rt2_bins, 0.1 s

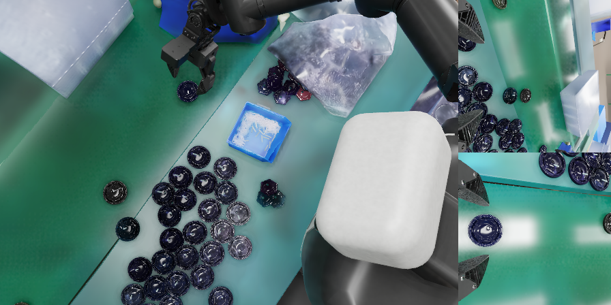R 519 -98 36, 1 46 -89, 100 -2 0, 72. L 259 439 202, 74 -33 -59, -38 -92 3, 92. Camera 219 119 1098, 9 -13 -99, -81 -59 0

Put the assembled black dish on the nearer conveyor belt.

1 128 128 128 128 128 128 54 128 128 128 128 128 128 0
